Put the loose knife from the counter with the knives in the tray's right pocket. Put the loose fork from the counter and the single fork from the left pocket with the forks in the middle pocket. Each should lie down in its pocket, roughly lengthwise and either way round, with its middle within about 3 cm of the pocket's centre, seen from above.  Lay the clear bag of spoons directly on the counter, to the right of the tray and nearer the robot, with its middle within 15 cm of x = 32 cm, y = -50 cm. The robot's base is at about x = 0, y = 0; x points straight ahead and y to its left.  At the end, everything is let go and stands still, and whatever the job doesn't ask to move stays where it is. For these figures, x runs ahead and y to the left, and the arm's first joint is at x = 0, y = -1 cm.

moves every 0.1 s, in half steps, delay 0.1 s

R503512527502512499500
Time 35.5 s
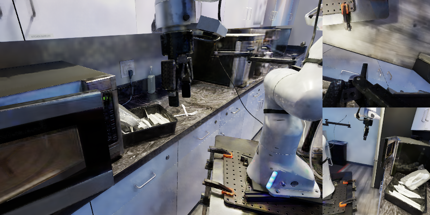C524 R511548355509598485458490410088e625471373

R506522556502526499500
R505520554502524499500
R506524570503530501495
R507526579506536501495
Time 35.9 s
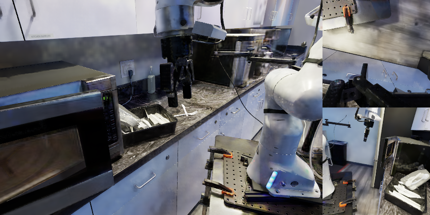C524 R512551360510598483450490414087e625471372

R508526577507534503500
R510528584507538503500
R513530588507540503500
R512526579507536503500
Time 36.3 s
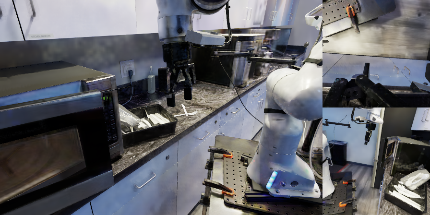C524 R513555370508598483436492423082e626472371

R512528583507538503494
R512530586508540502494
R512526579508536502500
R512528583507538500500
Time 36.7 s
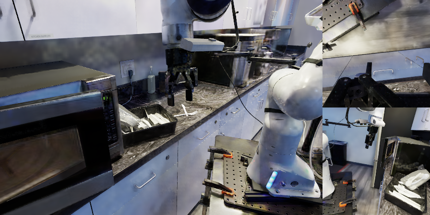C524 R514560382506598483423494436076e626472369

R512530586506540501500
R510526580506536501500
R510530584506538501495
R510532587507540500495
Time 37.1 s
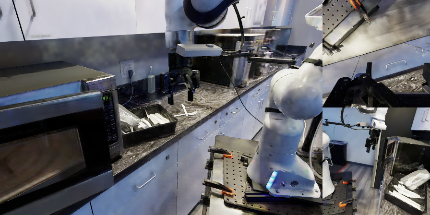C524 R516564393504599484413495451076e625472367

R507530579507536500500
R507532582506538498500
R507534587506540498500
R507532579506536498500
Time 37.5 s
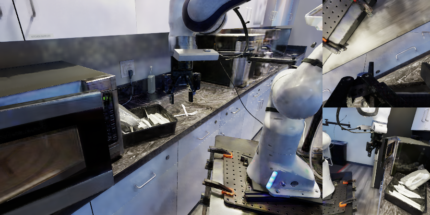C524 R517568404501599485405497468071e623472366

R508534584505538497494
R508534588505540497494
R505530580505536497500
R506534585505536497500
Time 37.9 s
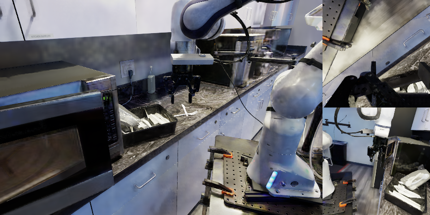C524 R519573415500599486401498487065e618470367

R507534589505538497500
R505530580505536497500
R506530585505538497495
R505532590505540497495
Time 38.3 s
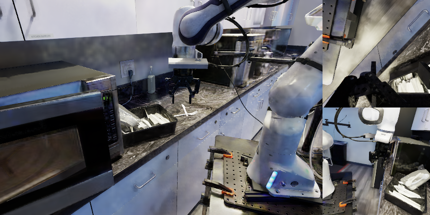C524 R520578426499599488400499505065e612468369

R502526583505534497500
R502528590505536497500
R501528595505540497500
R500524587505536497500
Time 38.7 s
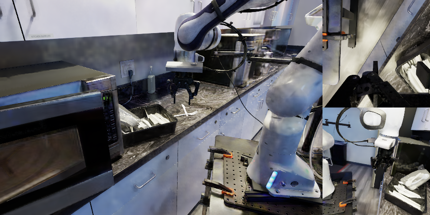C524 R522582437498599490403500523060e607467373

R502528590504536495494
R503530594504538495494
R500526587502534496500
R502528593502536496500
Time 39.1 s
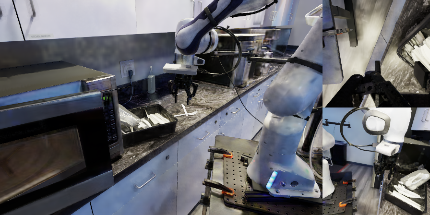C524 R523587448497600491408501540054e601466379

R502530597504540495500
R502528590505536497500
R502532593505538497495
R503534594504540495495
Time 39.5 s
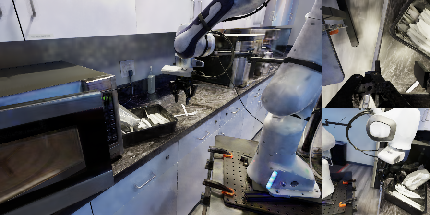C524 R524591460497600493417502556053e595466386

R502530585504534495500
R502534590504538495500
R502540593505542497500
R502534578505534497500
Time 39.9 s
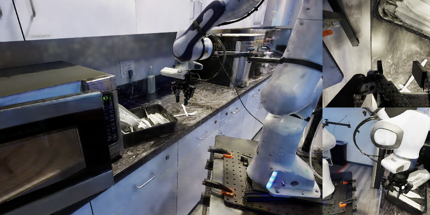C524 R525596470497600495430502571049e590468394

R504542582504536495500
R503546584504542495500
R500536572505534497500
R502542571505534497500
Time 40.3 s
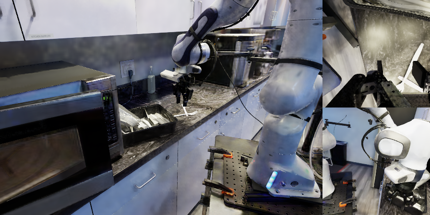C524 R526602480498600496444502583049e585470402

R500542565505532497500
R502540561505532497500
R500530550503524498500
R501526545503522498500
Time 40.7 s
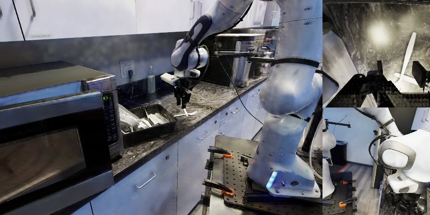C524 R527608487499600497458502591049e581473408

R501522540503520498500
R501520538503518498500
R500518536505516497500
R501516533505514497500
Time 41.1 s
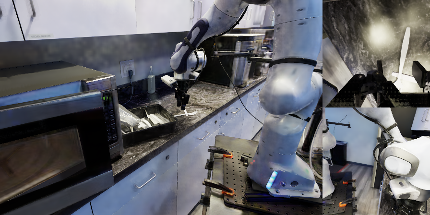C524 R527611490499600498467502594049e579475412

R499516532503512498500
R500514529503512498500
R500514529503512498500
R498510526504510499500
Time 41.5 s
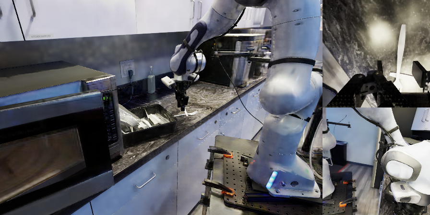C524 R528614493500600498472502596049e577476414

R498506523504506499500
R498502518
R498500516
R498498516
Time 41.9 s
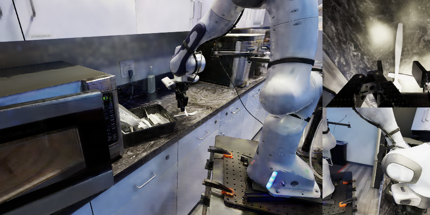C524 R528615494500600498475502597049e577477415

R497498514
R499500513
R498500508
R498502504
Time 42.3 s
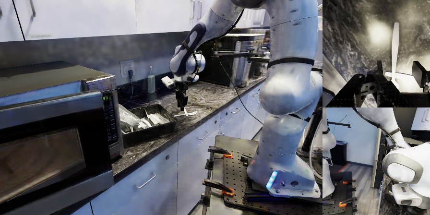C524 R528615495500600499476500597049e577477416

hold
hold
hold
hold
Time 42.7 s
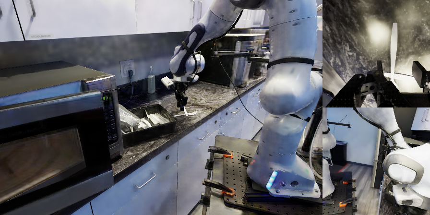C524 R527615496500600500476500597049e576477416

hold
R504504502
R505508504
R506512506
R507514507
R507516507
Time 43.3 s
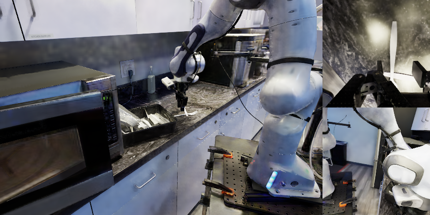C524 R528616496500600500476500597049e576478416

R507516507
R506518508
R504518507
R504518507
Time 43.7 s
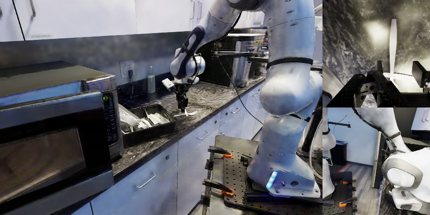C524 R529618497501600500477500597049e575479418

R503518505
R503518505
R502518503
R502518503
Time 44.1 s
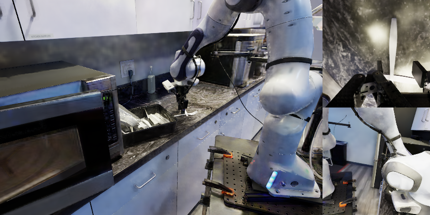C524 R529621497501600500477500597049e574480419

R501518502
R501518502
R501518502
R501520502
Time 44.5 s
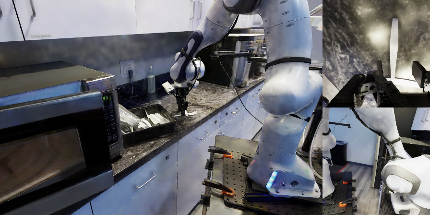C524 R529623497501600500477500597049e573481420

R501518502
R501516502
R501516502
R501514502
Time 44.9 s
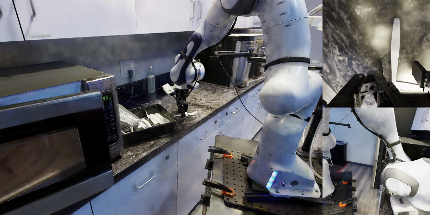C524 R529626497501600500477500597049e572482422

R501514502
R501518502
R501522502
R501526502
R500500500500500500500
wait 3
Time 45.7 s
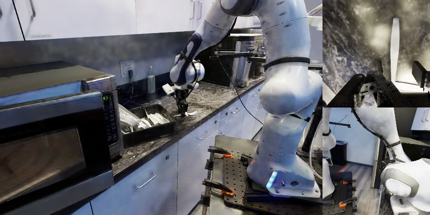C524 R529626498501600501477499597049e572482422

hold
R501500494498498501500
R502498492497496502500
R502498492497498502460
R502498492497498502460
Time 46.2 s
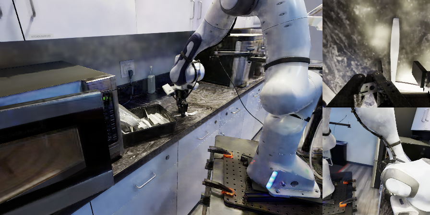C524 R529626498501600501476499597047e572482422

R502500492497498502460
R503502491497498502464
R504498488497498502474
R504498488497498502484
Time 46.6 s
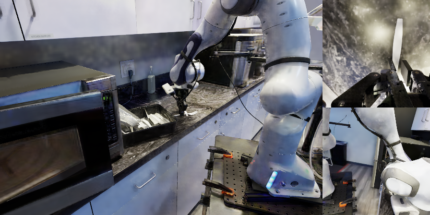C524 R529625498501600501476499597012e572482421

R504498488497498502492
R504498488497498502492
R504498488497498502492
R504498488
